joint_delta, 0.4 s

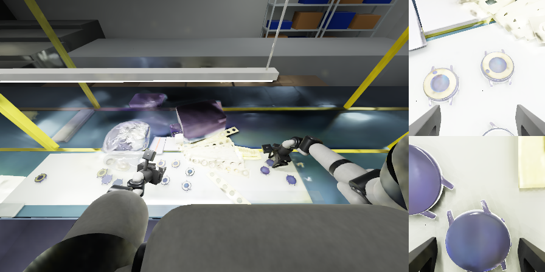R joints -18 34 -16 -65 -35 -8 -70, 514 -308 18, -1 26 -97, 100 -2 -1, 61. L joints 40 45 18 -131 27 27 -16, 434 276 91, 76 -27 -59, -33 -94 0, 57. Torso joints 706. Base. Camera 63 59 685, 70 1 -72, 0 -100 -1

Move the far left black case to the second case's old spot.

R498490504516491492504502 L500500500500500500500501 B500500500
